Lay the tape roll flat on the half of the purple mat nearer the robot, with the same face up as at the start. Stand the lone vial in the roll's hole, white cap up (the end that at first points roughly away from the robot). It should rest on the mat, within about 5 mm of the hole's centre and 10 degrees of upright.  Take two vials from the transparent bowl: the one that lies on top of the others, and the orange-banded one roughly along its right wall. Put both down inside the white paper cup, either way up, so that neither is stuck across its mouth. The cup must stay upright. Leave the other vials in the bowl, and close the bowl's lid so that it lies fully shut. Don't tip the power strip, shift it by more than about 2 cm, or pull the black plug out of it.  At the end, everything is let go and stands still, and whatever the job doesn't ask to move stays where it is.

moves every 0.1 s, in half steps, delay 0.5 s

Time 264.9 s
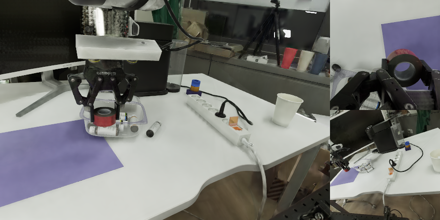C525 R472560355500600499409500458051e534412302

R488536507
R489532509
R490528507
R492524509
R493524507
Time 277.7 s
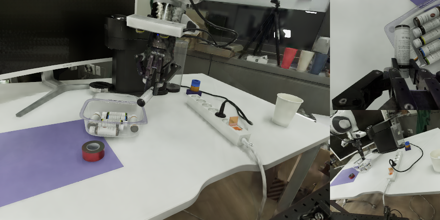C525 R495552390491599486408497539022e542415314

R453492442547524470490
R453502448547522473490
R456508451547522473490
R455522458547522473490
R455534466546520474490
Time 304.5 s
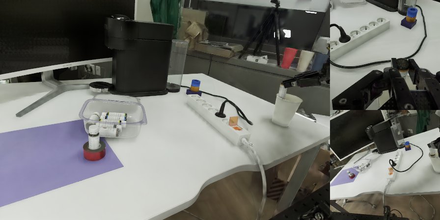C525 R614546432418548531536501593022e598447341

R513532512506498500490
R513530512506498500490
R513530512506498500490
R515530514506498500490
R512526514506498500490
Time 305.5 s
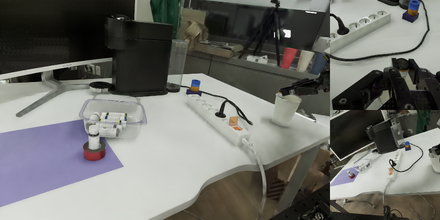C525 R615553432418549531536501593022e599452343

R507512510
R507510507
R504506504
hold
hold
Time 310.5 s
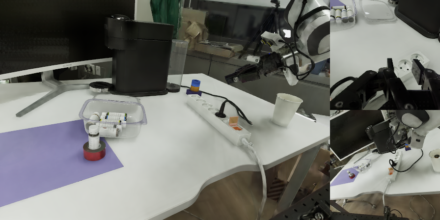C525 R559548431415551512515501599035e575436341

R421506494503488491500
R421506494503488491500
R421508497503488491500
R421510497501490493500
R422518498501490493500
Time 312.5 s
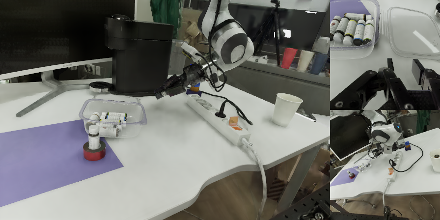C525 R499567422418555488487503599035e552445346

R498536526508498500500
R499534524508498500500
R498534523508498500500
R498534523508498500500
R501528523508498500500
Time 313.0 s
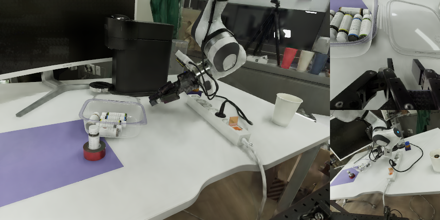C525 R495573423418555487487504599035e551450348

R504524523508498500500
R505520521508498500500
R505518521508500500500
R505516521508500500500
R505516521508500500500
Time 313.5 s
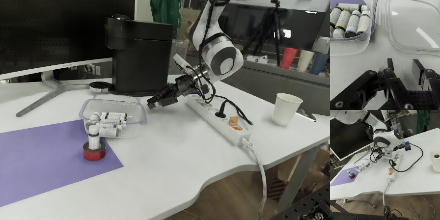C525 R494576423418555487486504599035e551453349

R505514518506500500500
R503510511
R502506507
hold
hold
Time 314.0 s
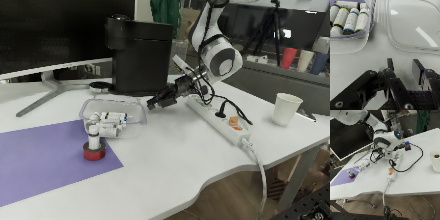C525 R494578424418556487486502599035e551454349

hold
hold
hold
hold
hold
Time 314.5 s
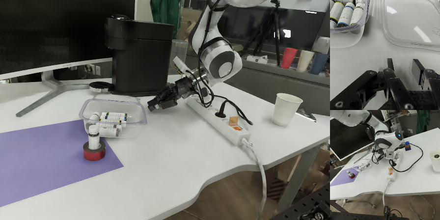C525 R494579426418556489486500599035e552457350

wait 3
R500502494500500500465
R497506492500502500465
R491506489500502500468
R484508488500502500477
R478504488500502500487
R474504490
R473502491
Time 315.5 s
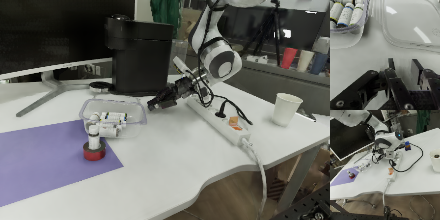C525 R494579426418556489486500599027e551457350

R471502492
R476502494
R479502494
R484502496
R489500498
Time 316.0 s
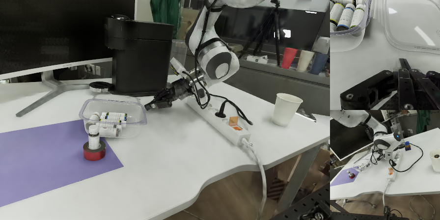C525 R491580425418556489486500599000e551457350

R493496499
R496492502
R497484503
R496476504
R497468506
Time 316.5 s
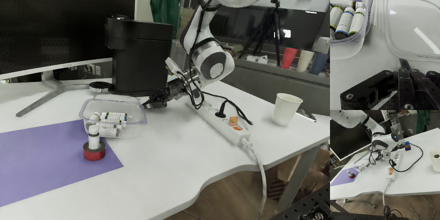C525 R487581424418556488486500599000e549457350

R497460506
R496450504
R496444502
R496432493
R494424486
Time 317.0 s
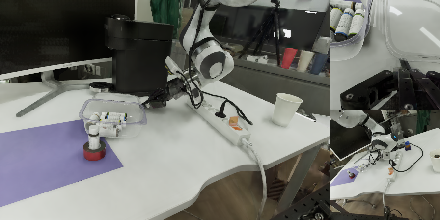C525 R487580424418556489486499599000e549456349

R495418468
R495414449494500497500
R502420425494498497500
R508428406494498497500
R513446392
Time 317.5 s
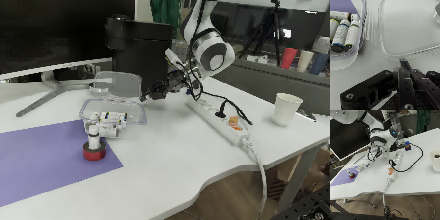C525 R486572427417556491487498599000e549452348

R519460383
R517474409
R515482410
R514486409
R510488427
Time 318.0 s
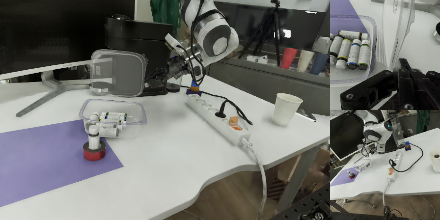C525 R484560420417555489487499599000e549440342

R507494422
R506500418
R503500435
R502506433
R499508439
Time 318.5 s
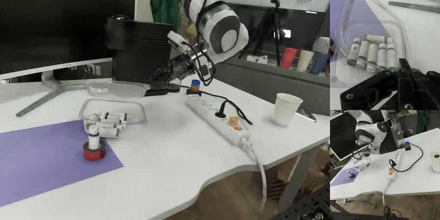C525 R487557404418556487486501599000e549430335

R498510443
R499504458
R498506468
R498506476
R498508479
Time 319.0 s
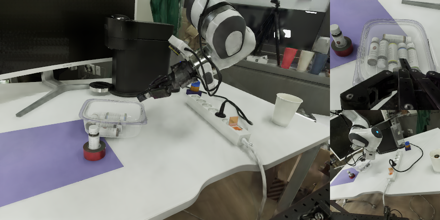C525 R487559392418556487486502599000e550426331

R498508482
R498506487
R498508493
R497510497
R497516497
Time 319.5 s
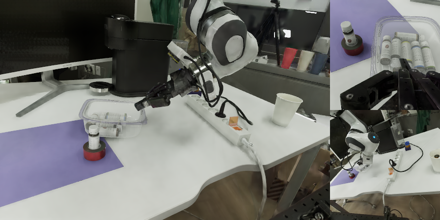C525 R487563385418556487486502599000e549425330

R496518499
R497516500
R496512502
R496506504
R496506504
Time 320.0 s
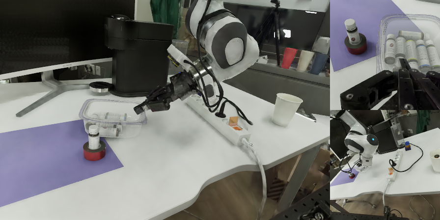C525 R487564382418556488486501599000e549425330

R496506504
R496506504
R497506503
R500506503
R501506501
R501506501
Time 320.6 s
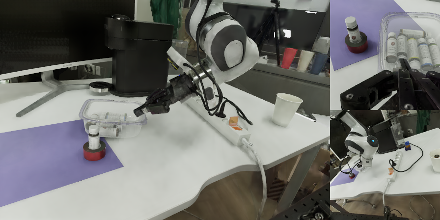C525 R487566382418556488486501599000e548426331

R501506501
R501504501
R501504501
R501504501
R501504501
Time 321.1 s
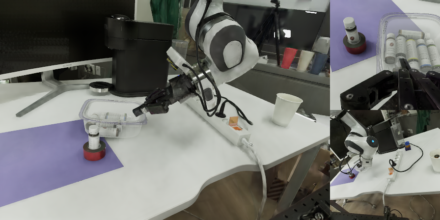C525 R486566382418556489487500599000e548426331

R501504501
R501504501
R501480501500500500540
R501456501500500500540
R506426497500500494540
R508400491500502492540
R513368477499500480540
R520346461499500472540
R523352455500500470540
R521366451501500473540
R521406454499500483531
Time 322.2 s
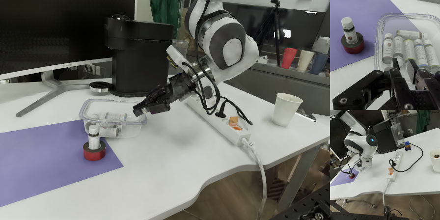C525 R486564384419557490487499599025e548424329

R521442460495502490522
R522468468494502497513
R519482474494500497500
R515484478494500497500
R511480480
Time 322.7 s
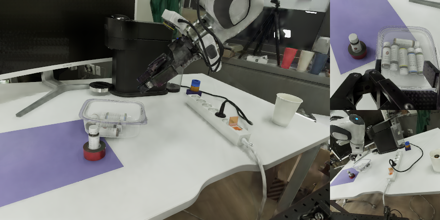C525 R487545383428569492487498599071e550411313

R507478484
R505478489
R503484491
R501492493
R500498497
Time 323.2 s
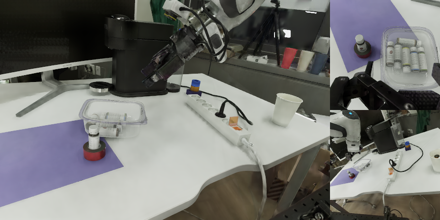C525 R489542380430571492487499599088e552408307

hold
R500504503
R499504504
R497504503
R497504503
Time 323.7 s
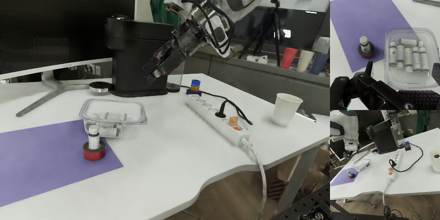C525 R490539378431572492488500599088e553407304

R497504503
R497504503
R497504503
R497504503
R496502504
R496502504
R496500504
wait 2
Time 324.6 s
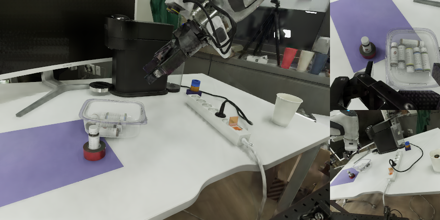C525 R490539378431571491488501599088e553407304

hold
hold
hold
hold
hold
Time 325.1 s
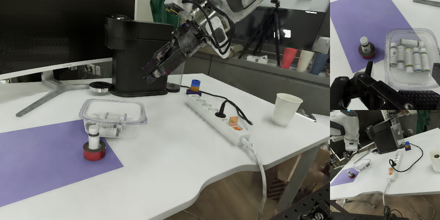C525 R489539378430571491487501599088e553407305

hold
hold
hold
hold
hold
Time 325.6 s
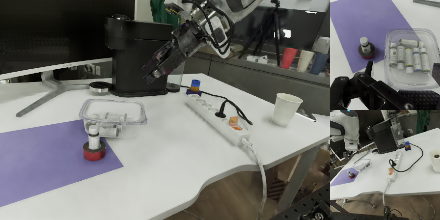C525 R489539378430571491487500599088e553407305

hold
hold
hold
hold
hold
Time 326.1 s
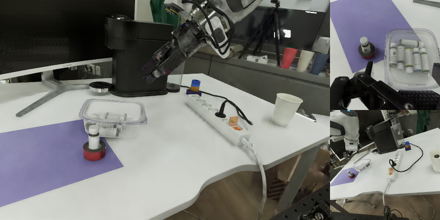C525 R489539378430571491487500599088e553407305

done
